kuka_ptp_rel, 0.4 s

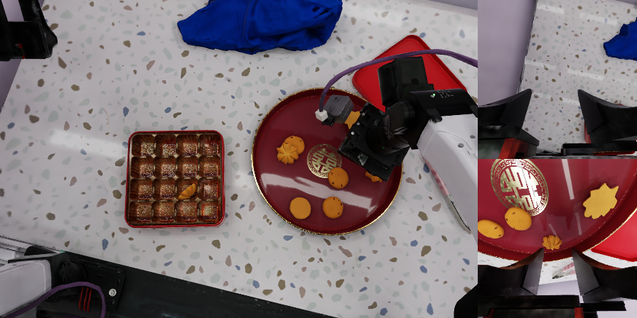R joints 17 114 86 -58 -2 -54, 356 -214 48, 4 5 -100, 95 -32 2, 56. L joints 18 83 78 -41 4 4, 371 416 219, 68 15 -72, 22 -98 1, 89. Camera 145 19 735, 21 4 -98, 22 -97 1

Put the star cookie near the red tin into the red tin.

R: PTP_REL {A1 -0.20, A2 0.00, A3 -0.04, A4 0.10, A5 -0.44, A6 -0.06}
R: GRIP(56.6)
